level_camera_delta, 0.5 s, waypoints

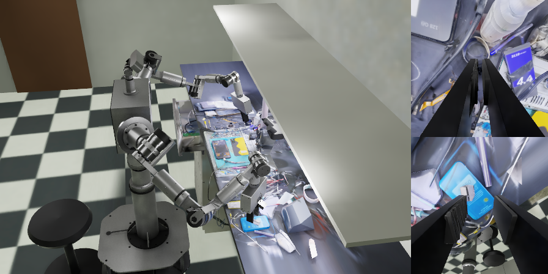R 194 1153 1114, 3 100 -2, -54 0 -84, 37. L 236 1183 1912, 26 97 4, 45 -9 -89, 6. Camera 1218, 0 56 83, 100 0 0

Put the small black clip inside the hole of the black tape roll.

R500500500500500500499 L524502513511570490495
